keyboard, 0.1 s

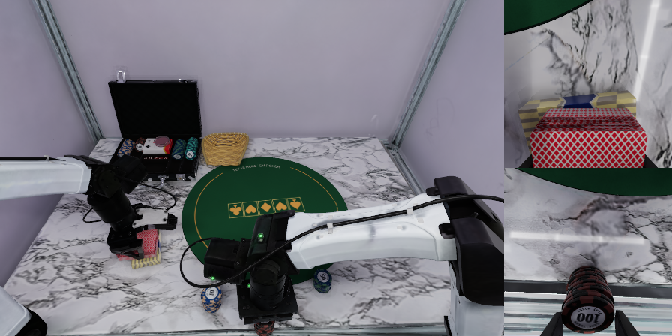R 33 584 232, 1 100 -1, 100 -1 10, 39. L -269 602 406, 17 98 1, 13 -2 -99, 62. Camera 637, 1 65 76, 100 -1 0

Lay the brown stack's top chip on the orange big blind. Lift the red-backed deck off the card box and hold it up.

R> d4 w12 x3 L> d6 r5 w9 q3 x5
